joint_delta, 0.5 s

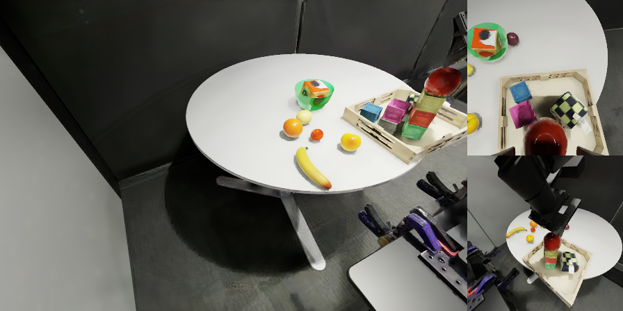R joints -42 104 96 -48 -22 -30, 354 -259 262, 64 -7 -77, -9 -100 1, 74. Camera 37 514 559, 67 -23 -71, -40 -91 -8

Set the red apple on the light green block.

R427358444420460430499
